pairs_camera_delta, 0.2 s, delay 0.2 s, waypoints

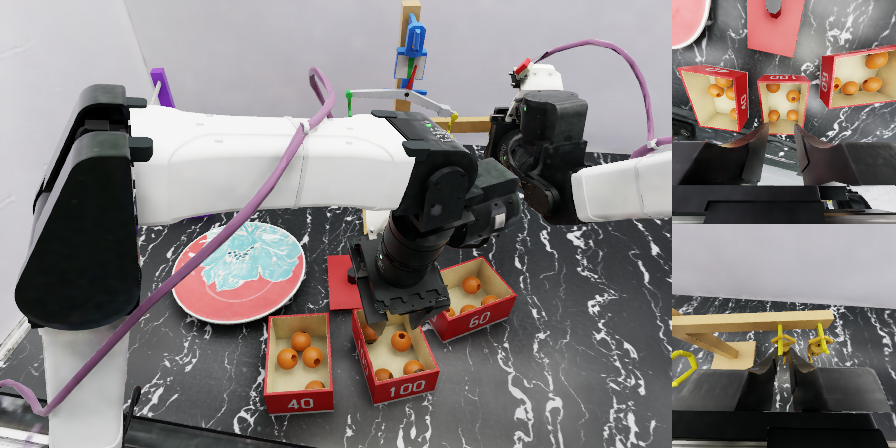R 261 -122 705, 4 -50 87, 100 2 -3, 17. L 72 115 528, -7 48 87, 97 -17 17, 41. Camera 552, -2 -73 -68

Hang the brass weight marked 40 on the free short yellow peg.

R: position x=-1 y=+2 z=-3 grip=+26 | L: position x=+1 y=+4 z=+5 rotation rx=+0.2 ry=+0.2 rz=+0.4 grip=+41
